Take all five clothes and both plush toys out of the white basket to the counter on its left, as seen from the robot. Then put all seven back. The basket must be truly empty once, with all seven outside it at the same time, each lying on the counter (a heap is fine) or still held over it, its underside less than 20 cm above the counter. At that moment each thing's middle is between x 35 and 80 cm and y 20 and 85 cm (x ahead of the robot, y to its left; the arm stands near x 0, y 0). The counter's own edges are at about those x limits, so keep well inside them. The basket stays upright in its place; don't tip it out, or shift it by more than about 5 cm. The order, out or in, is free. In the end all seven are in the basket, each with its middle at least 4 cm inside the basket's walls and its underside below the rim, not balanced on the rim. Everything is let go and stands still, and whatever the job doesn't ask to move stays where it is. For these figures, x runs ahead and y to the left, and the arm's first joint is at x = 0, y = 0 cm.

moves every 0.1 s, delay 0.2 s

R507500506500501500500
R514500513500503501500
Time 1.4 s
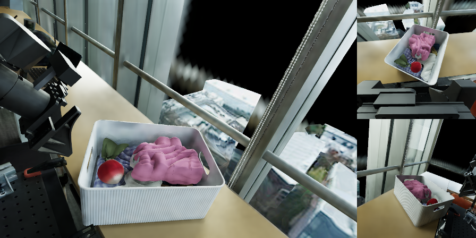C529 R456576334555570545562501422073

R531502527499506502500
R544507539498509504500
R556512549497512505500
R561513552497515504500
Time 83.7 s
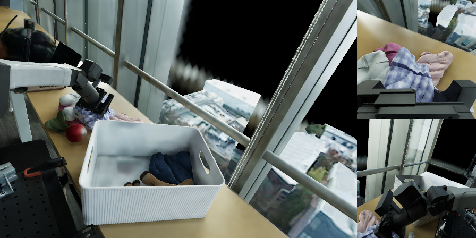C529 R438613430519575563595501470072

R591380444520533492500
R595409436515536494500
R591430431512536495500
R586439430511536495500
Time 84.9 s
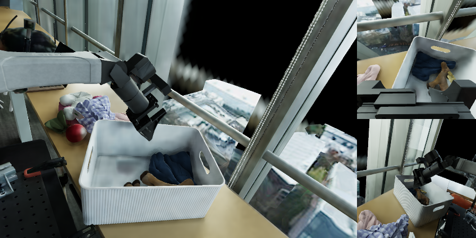C529 R500592377560574530546499411072

R526514491509516491500
R524522496510515489500
R528512501513514485500
R534488509516513481500
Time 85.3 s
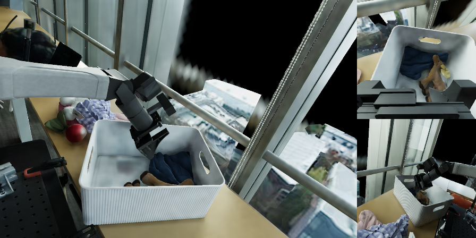C529 R500606371558579519537496407072

R538471513518512479500
R540457515518511478500
R537455511516510480500
R533455508514509483500
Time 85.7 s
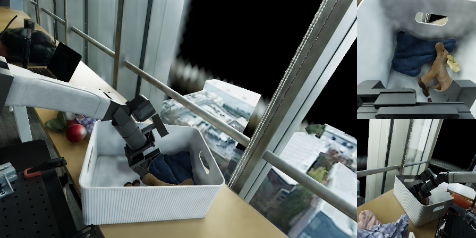C529 R499620370559579516533495406072

R531455506514508484500
R529456505513508485500
R529456504513508485500
R526458504512507486500
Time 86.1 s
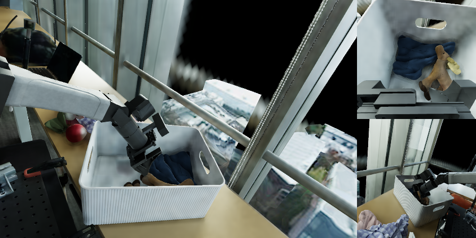C529 R501619371561577517531496405072

R522461505511505488500
R518465504509503490500
R514474502506502493500
R508486501503501496500
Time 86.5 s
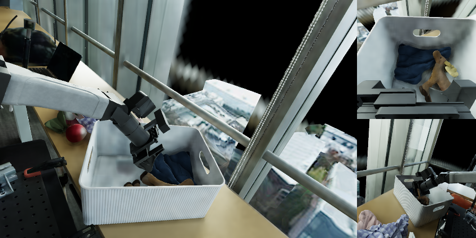C529 R505613372568571519527501404072

R503498501
R499503502
R499503502
R499503502
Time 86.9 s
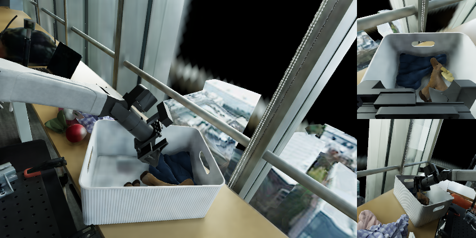C529 R508608372572567521525503403072

R499503502
R499503501
R499503501
R499504501
R499504501
R498505501
R498506500
R498507499
R498507498
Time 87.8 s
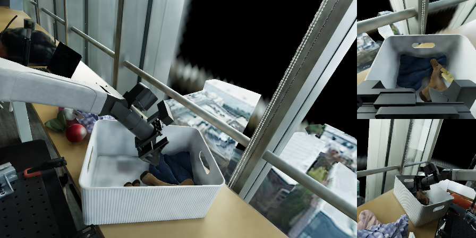C529 R508607373572566521525503403072

R498507499
R505508501
R512510503
R523513506
R531514506
R534520504
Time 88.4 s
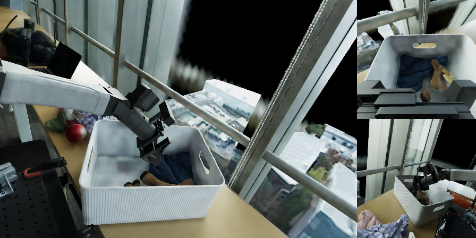C529 R510608374572566521525503403072

R532527502
R522537501498498502500
R513544502498498503500
R506545503499497503500
